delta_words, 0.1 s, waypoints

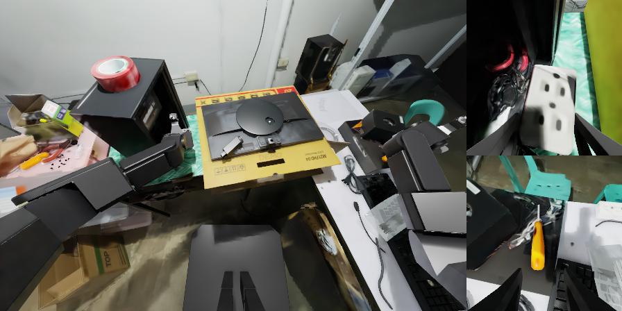R 627 433 275, 69 69 22, 32 -2 -95, 41. L -227 550 392, -16 74 65, 98 3 20, 54. Base. Camera 626, 0 87 49, 100 -1 0

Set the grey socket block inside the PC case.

R right 1 away 1 tipaway 0 open 1 L left 17 up 15 near 1 tipaway 1 ccw 15 close 41 B500500500
